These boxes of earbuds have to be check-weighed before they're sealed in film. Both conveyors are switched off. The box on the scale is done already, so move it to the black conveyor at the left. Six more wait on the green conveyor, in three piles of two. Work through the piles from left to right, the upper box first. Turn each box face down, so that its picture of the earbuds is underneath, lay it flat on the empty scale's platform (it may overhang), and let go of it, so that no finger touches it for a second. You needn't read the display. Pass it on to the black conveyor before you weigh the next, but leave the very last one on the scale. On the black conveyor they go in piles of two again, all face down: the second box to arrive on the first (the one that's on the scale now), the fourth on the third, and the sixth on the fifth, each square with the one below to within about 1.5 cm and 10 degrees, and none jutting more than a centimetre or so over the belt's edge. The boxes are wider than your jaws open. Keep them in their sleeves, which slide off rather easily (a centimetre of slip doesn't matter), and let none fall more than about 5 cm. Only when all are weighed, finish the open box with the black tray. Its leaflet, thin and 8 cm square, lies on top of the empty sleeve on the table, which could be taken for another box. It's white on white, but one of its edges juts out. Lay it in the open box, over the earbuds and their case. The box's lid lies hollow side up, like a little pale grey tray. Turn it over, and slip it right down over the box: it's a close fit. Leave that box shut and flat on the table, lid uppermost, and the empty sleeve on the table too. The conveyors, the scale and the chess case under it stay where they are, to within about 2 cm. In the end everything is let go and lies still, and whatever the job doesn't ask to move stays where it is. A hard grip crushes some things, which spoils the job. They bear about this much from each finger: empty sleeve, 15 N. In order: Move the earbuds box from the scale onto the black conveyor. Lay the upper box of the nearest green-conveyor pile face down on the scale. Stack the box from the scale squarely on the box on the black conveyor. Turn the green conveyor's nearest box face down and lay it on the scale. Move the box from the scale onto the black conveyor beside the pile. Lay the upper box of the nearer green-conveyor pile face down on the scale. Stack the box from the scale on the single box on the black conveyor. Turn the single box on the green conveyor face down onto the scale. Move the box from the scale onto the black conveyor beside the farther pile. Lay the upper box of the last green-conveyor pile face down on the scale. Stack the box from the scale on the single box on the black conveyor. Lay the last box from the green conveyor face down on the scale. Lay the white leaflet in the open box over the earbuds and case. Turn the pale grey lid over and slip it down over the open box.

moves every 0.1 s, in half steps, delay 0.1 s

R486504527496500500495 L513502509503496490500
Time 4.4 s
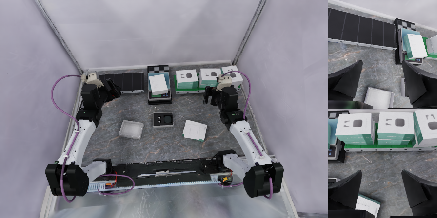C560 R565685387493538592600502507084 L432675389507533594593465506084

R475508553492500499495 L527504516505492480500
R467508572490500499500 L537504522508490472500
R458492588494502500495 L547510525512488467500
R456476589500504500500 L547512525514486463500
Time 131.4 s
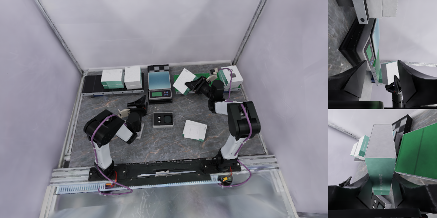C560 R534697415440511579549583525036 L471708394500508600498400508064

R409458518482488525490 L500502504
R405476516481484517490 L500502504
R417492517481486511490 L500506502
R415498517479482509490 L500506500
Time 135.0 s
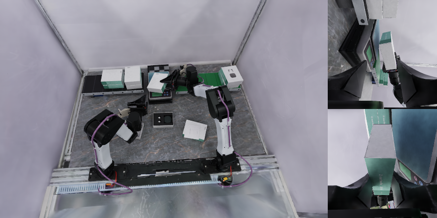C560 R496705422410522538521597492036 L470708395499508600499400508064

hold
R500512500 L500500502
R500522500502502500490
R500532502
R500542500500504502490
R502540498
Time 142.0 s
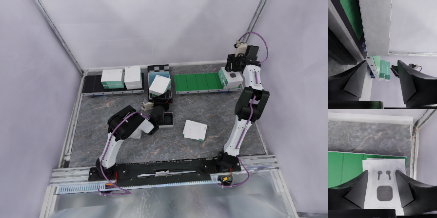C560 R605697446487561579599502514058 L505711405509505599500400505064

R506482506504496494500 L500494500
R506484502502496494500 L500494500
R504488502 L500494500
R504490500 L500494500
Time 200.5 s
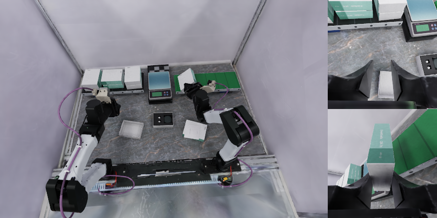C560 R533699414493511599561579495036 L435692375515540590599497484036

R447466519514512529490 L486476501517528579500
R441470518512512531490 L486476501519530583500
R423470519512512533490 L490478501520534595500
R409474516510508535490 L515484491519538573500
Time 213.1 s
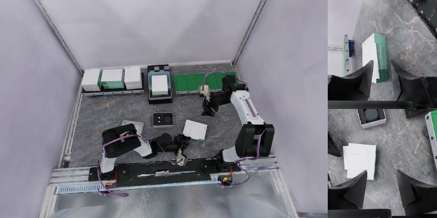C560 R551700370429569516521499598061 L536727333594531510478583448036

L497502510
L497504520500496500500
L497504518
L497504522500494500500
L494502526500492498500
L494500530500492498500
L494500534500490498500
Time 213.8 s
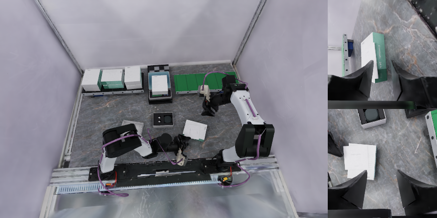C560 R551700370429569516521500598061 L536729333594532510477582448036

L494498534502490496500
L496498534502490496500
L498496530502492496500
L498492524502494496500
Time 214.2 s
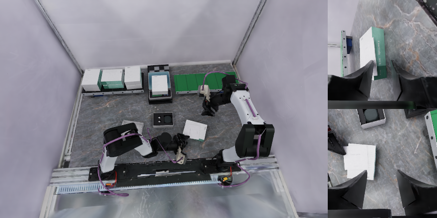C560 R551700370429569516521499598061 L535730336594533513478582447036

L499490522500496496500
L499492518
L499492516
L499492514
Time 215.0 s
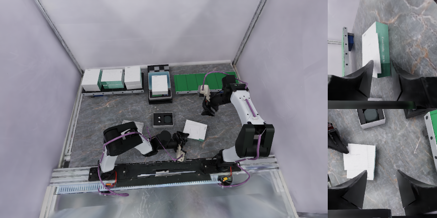C560 R551700370429568516521499598061 L535729339593532515480582447036

L502498498
hold
hold
hold
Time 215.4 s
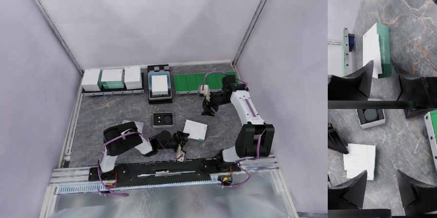C560 R551700370429568516521499598061 L535729339594531515481583447036

hold
hold
L500502500500498500478
L500502500500498500478
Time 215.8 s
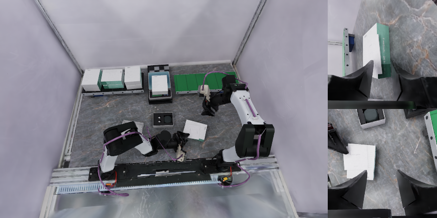C560 R551700370429568516521499598061 L535729339594531515481583447030

L500502500500498500478
L498508498498500502492
L496510498498500504495
L496514496
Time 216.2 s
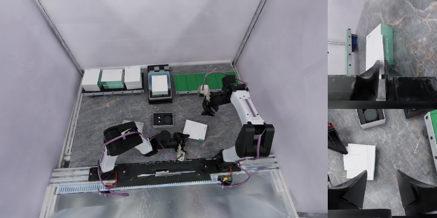C560 R551700370429568516521499598061 L536727339595529515483584448009

L496514496
L496514496
L494498498
L494484498
L494468498
L494456498
L494444498498500502491
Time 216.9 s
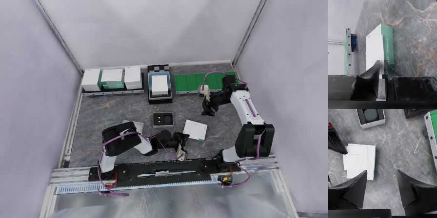C560 R551700370429568516521499598061 L535726339594531515481583447009

L496438500500498500491
R500500502 L496424498500500498494
R500500504 L494422496
R469496508501502508500 L471440508498496502500
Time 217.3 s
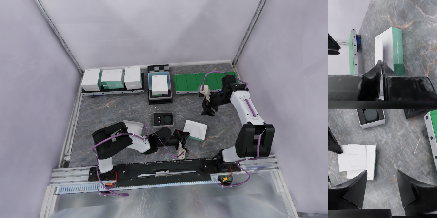C560 R551700370429568516521499598061 L535716339594530516482583447001

R439492512503506514500 L453452521500494500500
R413490515505508520500 L440462530502492496500
R425488511503508520500 L446472527504492494500
R423484511507512522500 L440480524506494494500
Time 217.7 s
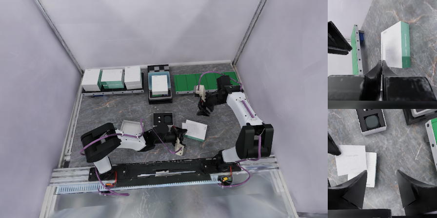C560 R542701371427566517522500598061 L529712344593532520484582445001

R417484513506514526500 L438482522506496492500
R400490504506512528500 L428478530509494491500
R423486507506510524500 L444470525511496489500
R455480517509510519500 L448462527515498485500
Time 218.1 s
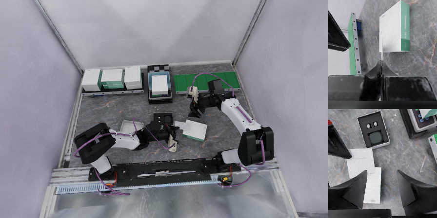C560 R529701369421559519525502597061 L519714349591534525486580442001

R483480521507510510500 L442464528517498485500
R491484515508506506500 L434466532517496485500
R497490510506504504500 L425460541519494485500
R499492508506504502500 L436456536521496485500
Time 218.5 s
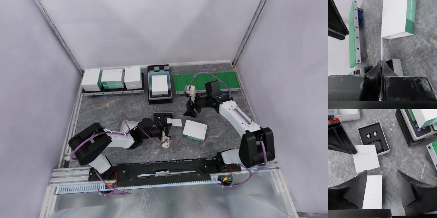C560 R527700371420555523528501596061 L510715354590532529490580441001

R500494504 L444456531521498485500
R500496504 L457474517521500487500
L470488506519504489500
L478496501519504491500
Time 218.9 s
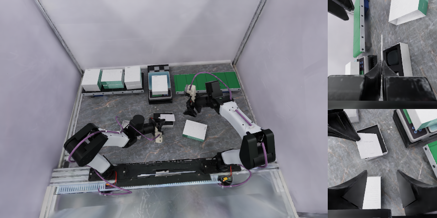C560 R527698372420554526530499595061 L501714360590528535497582443001

L482502501516504493500
R500504498 L484500499516504493500
R500504498 L486494499516504493500
R500504498 L488490499518504493500
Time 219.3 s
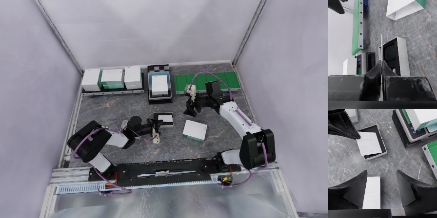C560 R527699372420554526530499595061 L498718361590527535498582443001

L490490499518502493500
L488492499516502495500
L488492499516502495500
L490490499514502497500
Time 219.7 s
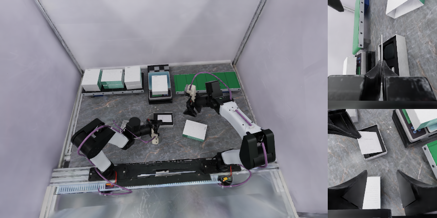C560 R527699372420554526530499595061 L497719361590525535499583445001

L490488499512502497500
L492488499512500499500
L492488498512500499500
L492488498512500499500
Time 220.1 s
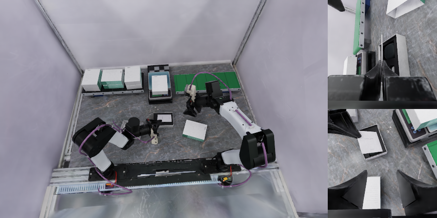C560 R527699372420554526530499595061 L497719361591524535499584445001

L492488498512500499500
L494490498510500499500
L496488500508500499500
L498490502
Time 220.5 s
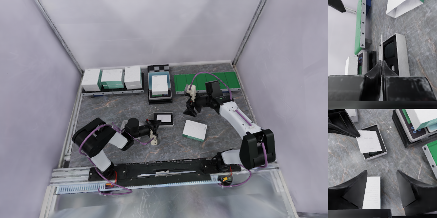C560 R527699372420554526530499595061 L496719360591523535499585448001

L498494502
L500496502
hold
hold
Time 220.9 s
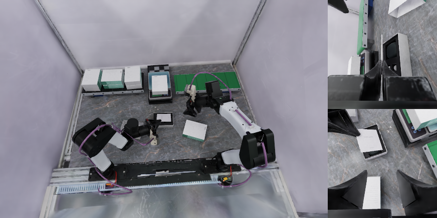C560 R527699372420554526530499595061 L496718361591521536500586450001

hold
L500504504500498500500
L498508506500496500500
L497512510500494500500
L495520512500492502500
L495520510500494502500
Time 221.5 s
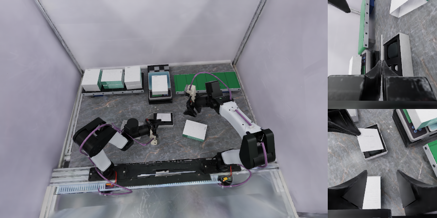C560 R527699372420554525530499595061 L496718362590521537500587450001

L496512506
L498506504
L498506502
L498508504
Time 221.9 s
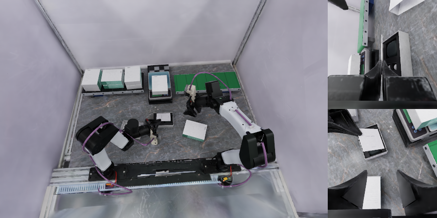C560 R527699372420554525530499595061 L496719362590521539501587451001

L498508506
L498510508
L499506510
L501504512
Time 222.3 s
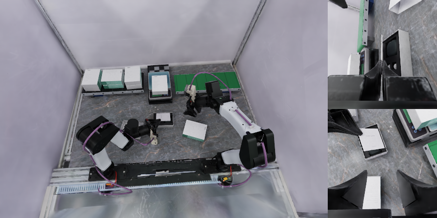C560 R527699372420554525530499595061 L495720363590521539501587451001

L503502512
L503500512
L505498510
L505498508
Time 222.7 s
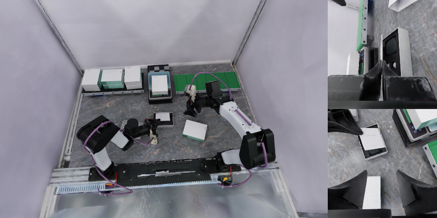C560 R527699372420554525530499595061 L495720363589521539501587450001

L507498508
L507498508
L507498508
L505498508
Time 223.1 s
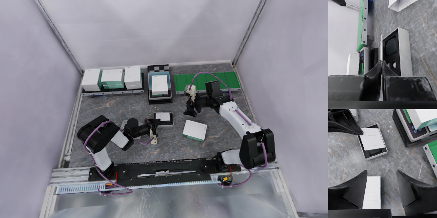C560 R527699372420554525530499595061 L495720364589521539501587451001

L502498506
hold
hold
hold
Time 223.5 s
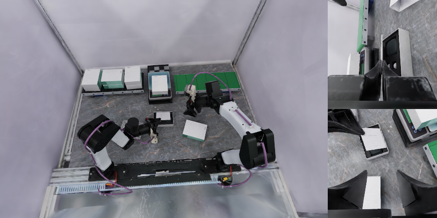C560 R527699372420554525530499595061 L496720364590521539501587451001

hold
L500500500498500502514
L500500500498500502511
L500500500473494488511
L500494498447488475500
L502490498426482463500
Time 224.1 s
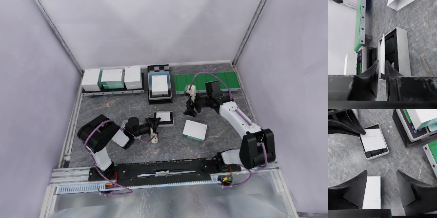C560 R527699372420554525530499595061 L495722365589524539502584446012

L504486496413478454500
L506488492405478452505
L507496488399480452505
L507496486424486461500
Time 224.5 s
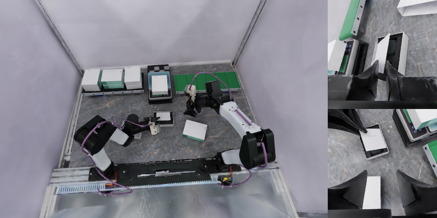C560 R527699372420554525530499595061 L495721366588523542522557421015

L509494485452492471500
L509494483475498480500
L509492485487500487500
L507494484493502490514
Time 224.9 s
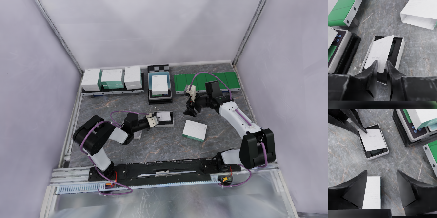C560 R527699372420554525530499595061 L495721366588522542534534412017

L507496486494502494514
L503496488496502494511
L501500490
L501502492
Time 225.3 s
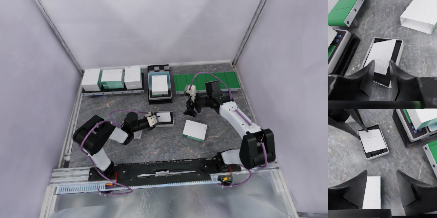C560 R527699372420554525530499595061 L496720366589520542535530411031

L499504492
L498506496
L484496495
L470484496
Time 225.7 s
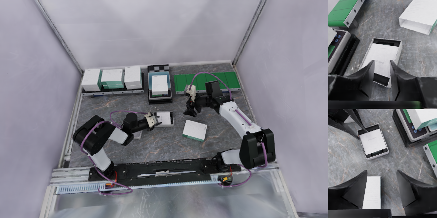C560 R527699372420554525530499595061 L495720365589520542535530411031

L456474497
L448464501
L464478500
L478500495499504508500
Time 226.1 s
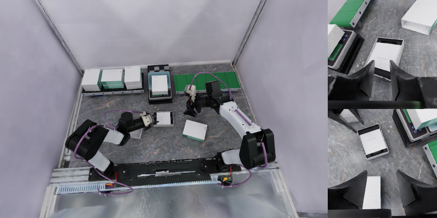C560 R527699372420554525530499595061 L490714365589517543537530412031

L493516492497504510500
L492516494498502508500
L494510496500502506500
L494506500
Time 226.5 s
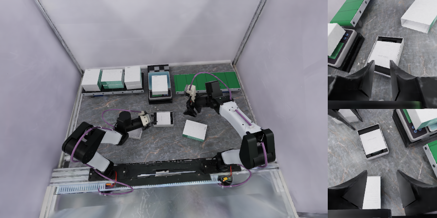C560 R527699372420554525530499595061 L489715364589518541535529411031

L496504500
L496500502
L496498502
L498496504
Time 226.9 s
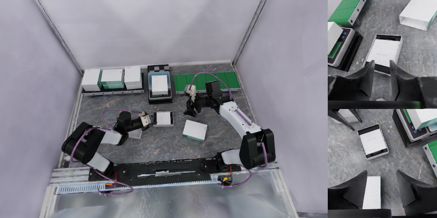C560 R527699372420554525530499595061 L488716364589520540534530411031

hold
hold
hold
R516500499510504493500 L474498500492486499500
R534504498519510483500 L446498501482472501500
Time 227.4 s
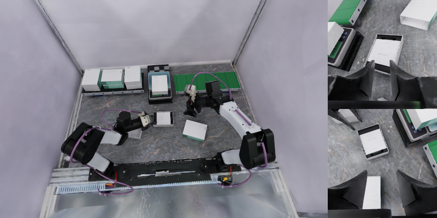C560 R527699372420554525530499595061 L488715364589520541534530411031

R550504497530516474500 L422498497476458502500
R560498502538520468500 L412504496468450502500
R564496506540522466500 L410518494462448504500
R565500510540522464500 L408534492454446505500
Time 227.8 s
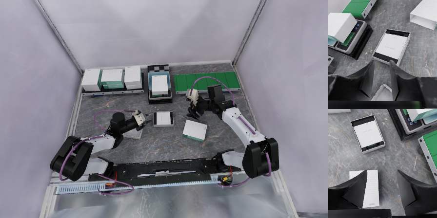C560 R534700370428559537534483592061 L477710364580522556550526417031

R569504514540524462500 L406540490452444505500
R569500516542524463500 L405542488450444505500
R571496518544524463500 L403542486452444505500
R571492520544524465500 L403540488452444505500
